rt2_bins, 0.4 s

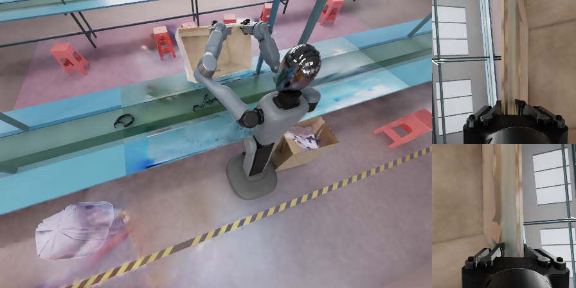R 803 -82 557, 96 3 -28, 28 -12 95, 19. L 818 151 574, 94 -12 -30, -29 10 -95, 19. Camera -431 550 1150, 44 -15 -89, -33 -95 0

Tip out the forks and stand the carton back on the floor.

0 133 126 143 129 143 131 255 132 125 142 127 143 130 255
